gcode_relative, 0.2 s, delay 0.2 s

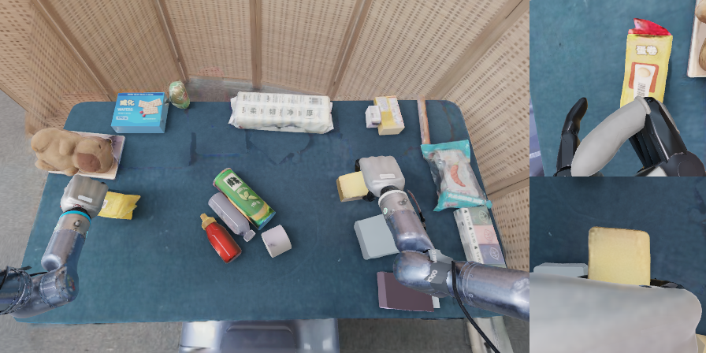R 479 -253 164, -7 26 -96, 97 24 -1, 53, tips -28 93 118, -49 139 134, -43 84 83, -61 79 76, -73 80 61. L 400 451 137, -16 26 -95, 98 -3 -17, 84, tips 20 81 133, 31 154 141, 29 76 82, 46 81 73, 59 83 56. Camera 226 -9 858, 36 1 -93, 3 -100 0

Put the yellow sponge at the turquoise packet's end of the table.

T1 G91 G1 X19.9 Y-22.3 Z-42.0 A-0.3 B0.1 C-5.9 S5.3
T2 G91 G1 X0.0 Y0.0 Z0.0 A0.0 B0.0 C0.0 S87.8
